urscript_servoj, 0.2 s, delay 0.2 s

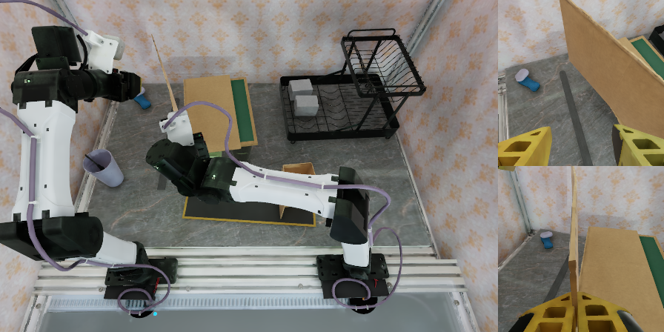R joints 73 112 101 -17 54 21, 280 157 306, 92 27 -28, 28 -96 1, 2. L joints 8 85 104 -59 18 15, 390 286 374, 75 -25 -62, -31 -95 0, 46. Camera -131 -2 854, 49 -1 -87, -2 -100 0
servoj([1.2701, 1.9462, 1.7683, -0.2988, 0.9444, 0.3743]) # right
rq_move(249) # right
servoj([0.1355, 1.4896, 1.8207, -1.0330, 0.3190, 0.2587]) # left
rq_move(131) # left

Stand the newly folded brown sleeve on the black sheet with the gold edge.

servoj([1.2684, 1.9456, 1.7709, -0.3060, 0.9364, 0.3736]) # right
rq_move(255) # right
servoj([-0.1328, 1.5892, 2.0352, -1.1135, -0.1301, -0.1013]) # left
rq_move(128) # left
